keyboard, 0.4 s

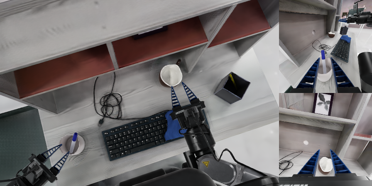R 138 840 205, -34 6 94, 92 -18 34, 35. L -283 923 -15, 65 24 72, 74 0 -67, 35. Camera 1065, 0 98 22, 100 0 0

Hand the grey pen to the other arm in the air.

R> d1
